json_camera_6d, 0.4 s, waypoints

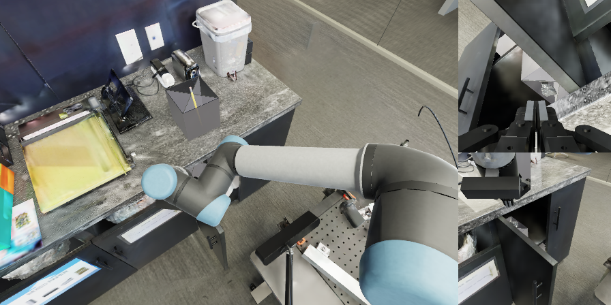R -131 89 829, 7 10 99, -99 -10 8, 1. Camera 812, -1 -56 -83
{"arm": {"position": [-0.131, 0.089, 0.829], "rotation": [-0.106, 0.991, -0.088, -0.992, -0.099, 0.080], "gripper": 0.001}}

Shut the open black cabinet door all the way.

{"arm": {"position": [-0.157, 0.185, 0.922], "rotation": [-0.202, 0.978, -0.050, -0.971, -0.194, 0.143], "gripper": 0.000}}
